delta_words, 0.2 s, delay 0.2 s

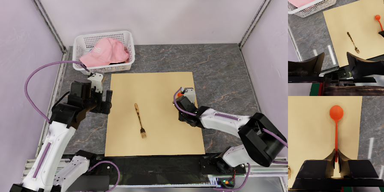R 186 933 400, 2 78 62, 100 -2 -1, 7. L -202 745 375, 20 72 67, 97 -3 -26, 82. Camera 963, -2 88 48, 100 2 0

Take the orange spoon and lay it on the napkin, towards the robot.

R left 4 down 6 away 4 tipleft 1 close 7 L left 5 down 6 away 10 tipleft 1 open 1
